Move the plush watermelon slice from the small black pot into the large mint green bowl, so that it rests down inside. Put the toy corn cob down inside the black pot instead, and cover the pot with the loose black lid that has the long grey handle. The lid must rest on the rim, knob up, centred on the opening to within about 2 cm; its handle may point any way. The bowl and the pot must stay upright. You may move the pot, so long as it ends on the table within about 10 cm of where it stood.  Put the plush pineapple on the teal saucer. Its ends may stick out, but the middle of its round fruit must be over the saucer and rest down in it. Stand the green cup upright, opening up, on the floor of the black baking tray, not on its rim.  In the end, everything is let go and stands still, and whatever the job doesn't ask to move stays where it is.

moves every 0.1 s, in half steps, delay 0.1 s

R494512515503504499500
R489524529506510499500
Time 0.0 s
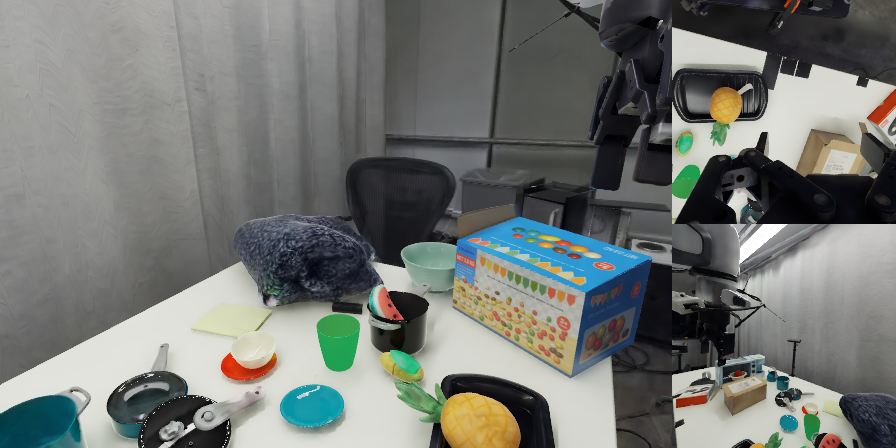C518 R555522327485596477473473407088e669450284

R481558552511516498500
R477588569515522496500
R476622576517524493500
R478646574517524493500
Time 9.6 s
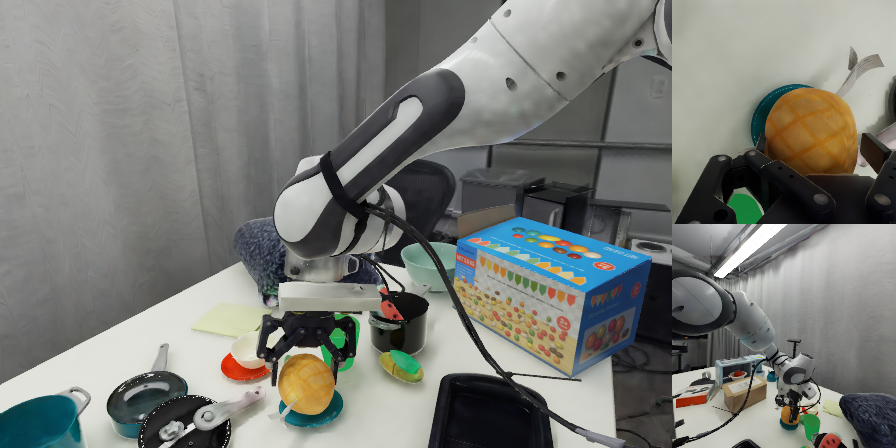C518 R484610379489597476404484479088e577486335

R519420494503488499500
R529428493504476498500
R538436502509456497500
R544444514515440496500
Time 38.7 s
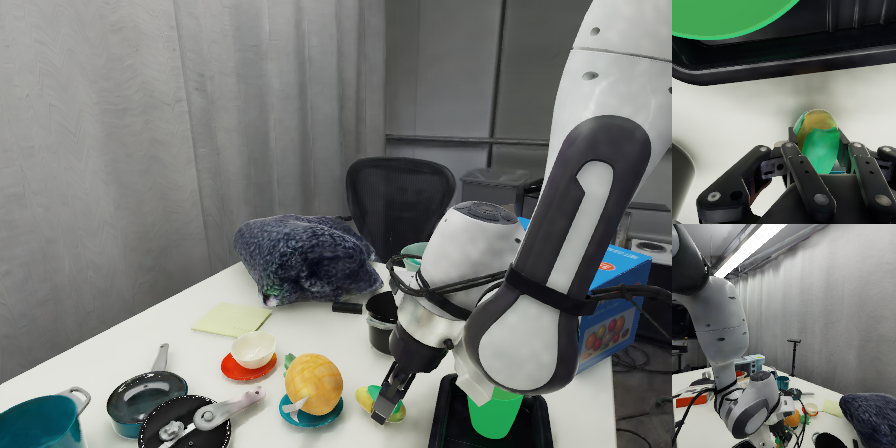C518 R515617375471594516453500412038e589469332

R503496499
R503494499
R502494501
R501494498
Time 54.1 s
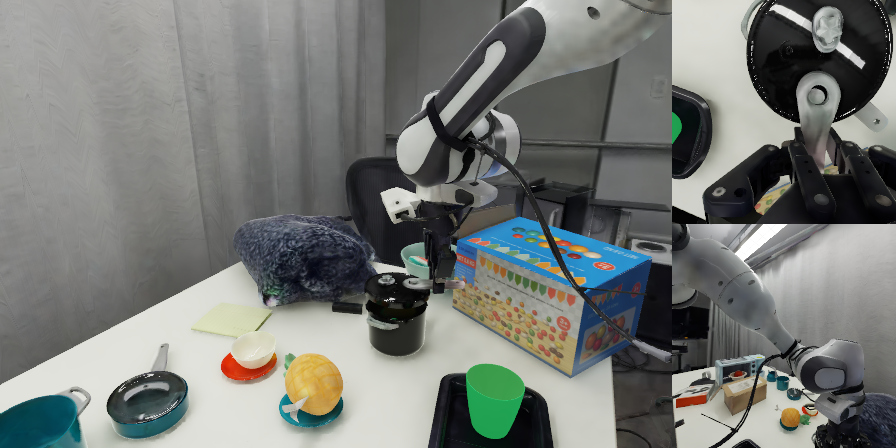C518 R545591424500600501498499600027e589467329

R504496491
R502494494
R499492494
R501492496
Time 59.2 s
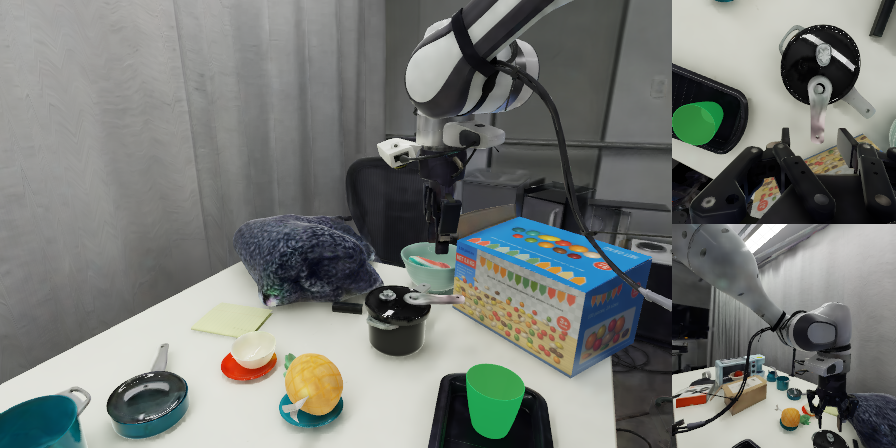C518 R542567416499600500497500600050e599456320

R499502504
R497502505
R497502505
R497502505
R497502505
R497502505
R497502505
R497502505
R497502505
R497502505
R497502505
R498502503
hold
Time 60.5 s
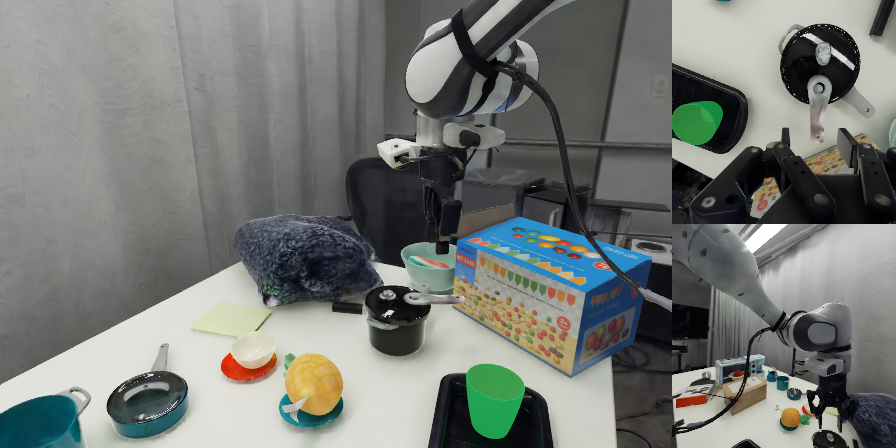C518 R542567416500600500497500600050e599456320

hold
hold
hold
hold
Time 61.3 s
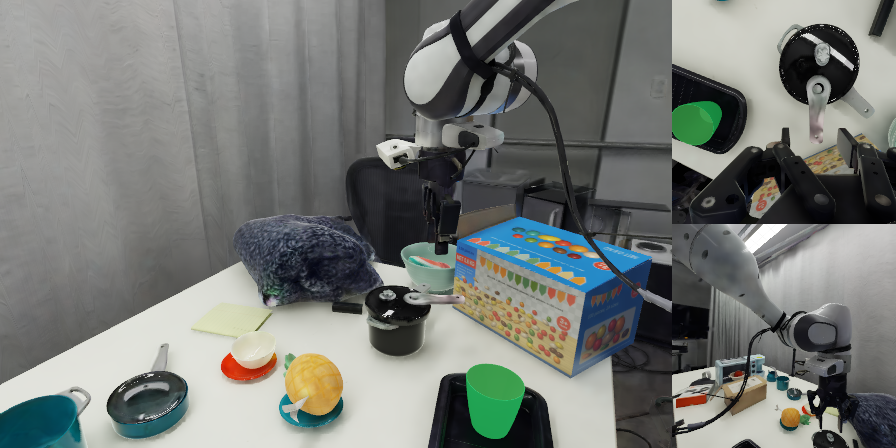C518 R542568417500600500497500600050e598457321

hold
hold
hold
hold
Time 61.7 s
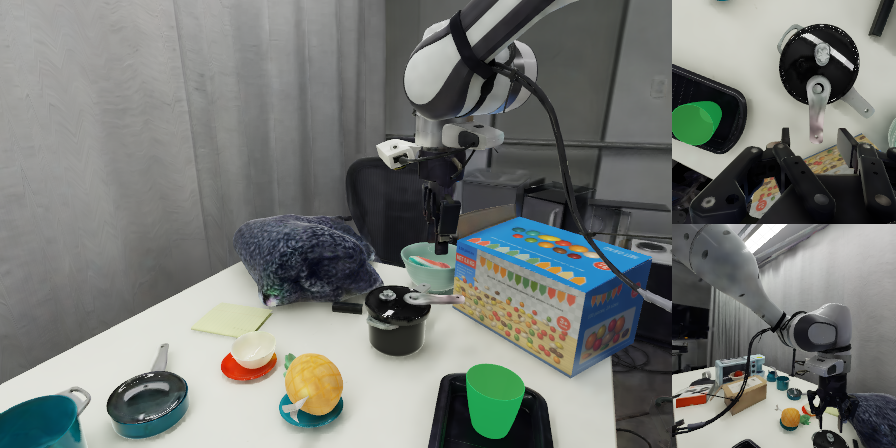C518 R542568417500600500497500600050e598457321

hold
hold
hold
hold
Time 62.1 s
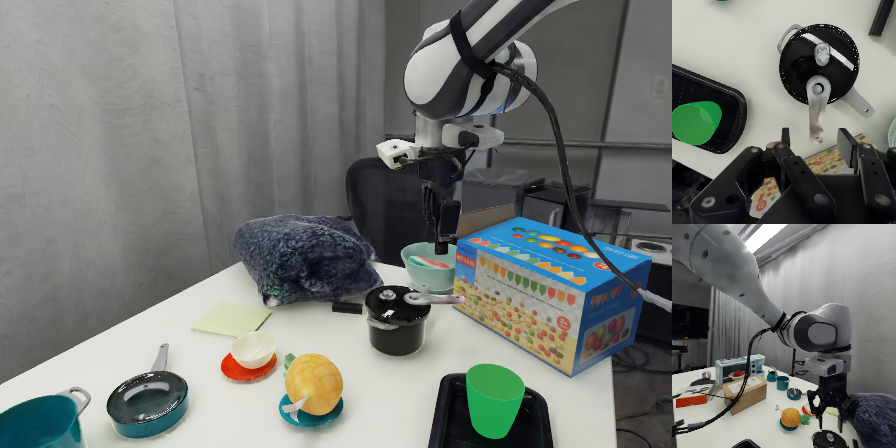C518 R542567417500600500497500600050e598457321

done
